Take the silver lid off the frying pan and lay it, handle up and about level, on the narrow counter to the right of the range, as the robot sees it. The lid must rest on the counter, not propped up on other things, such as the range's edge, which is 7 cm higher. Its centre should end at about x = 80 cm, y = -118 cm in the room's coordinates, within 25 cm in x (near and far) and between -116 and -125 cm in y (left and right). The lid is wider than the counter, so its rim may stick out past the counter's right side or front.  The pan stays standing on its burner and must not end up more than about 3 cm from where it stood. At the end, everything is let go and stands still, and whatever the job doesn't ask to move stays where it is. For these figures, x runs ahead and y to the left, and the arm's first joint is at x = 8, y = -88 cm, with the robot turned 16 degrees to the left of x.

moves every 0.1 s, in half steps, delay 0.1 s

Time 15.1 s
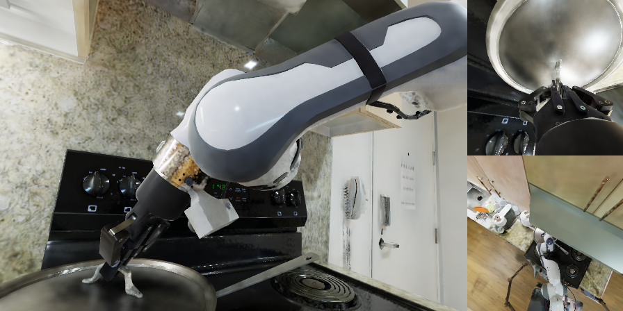C491 R457533340450586513474499403011e597456289

hold
R503494501
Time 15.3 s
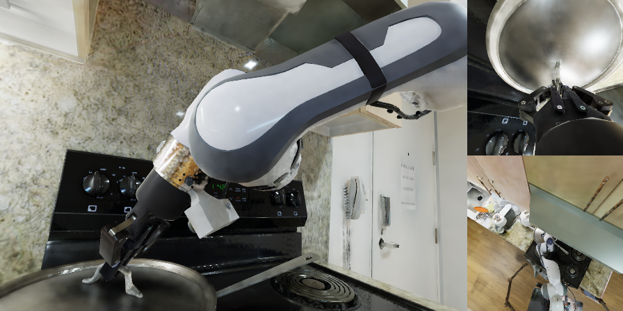C491 R457533340450586513474499403011e597456289

R503486501
R506466504
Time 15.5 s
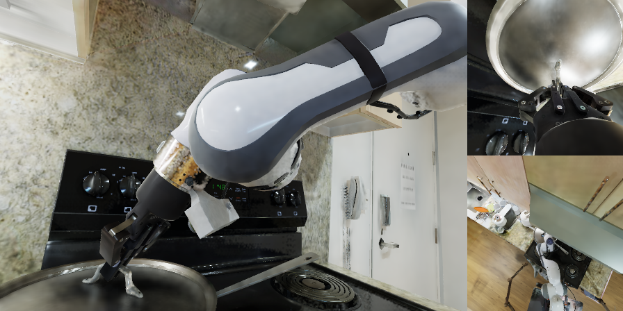C491 R457533340450586513474499403011e597455289

R511444503
R524412508
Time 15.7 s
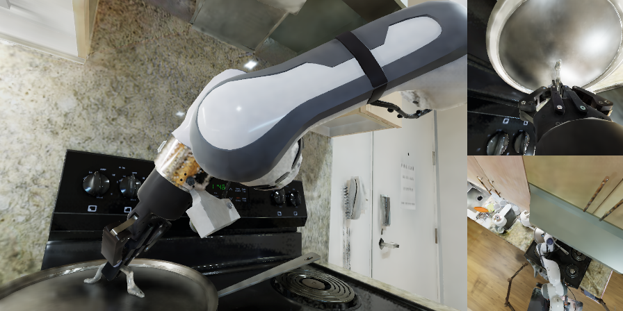C491 R458533340450586513474499403011e597454289

R535384511
R555366515
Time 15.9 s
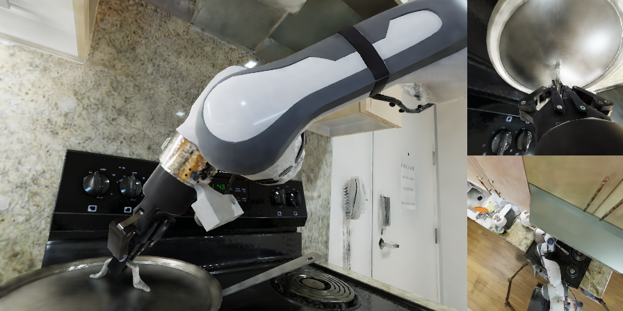C491 R460529342451586513473500404011e599449290

R569358512
R564380503
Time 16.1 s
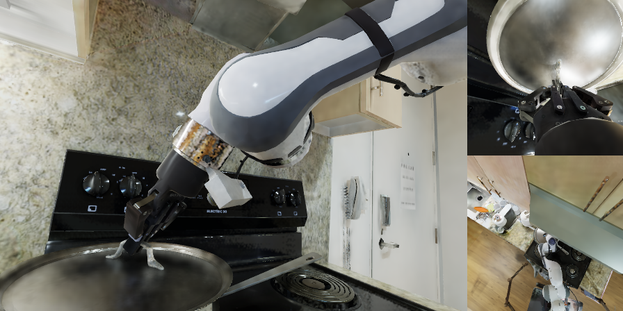C491 R465521346451586514472500404011e602442291

R553404493
R529436483499494503490
